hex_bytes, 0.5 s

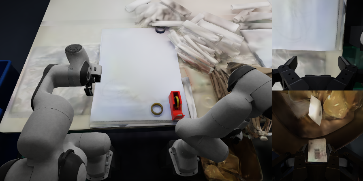R 548 1132 226, -15 97 -21, -46 -26 -85, 38. L -269 795 470, -2 100 0, 3 0 -100, 85. Camera 1096, -1 87 50, 100 1 0

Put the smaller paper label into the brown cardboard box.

8C7800B7780D7F07F3FF6800800800800800800006
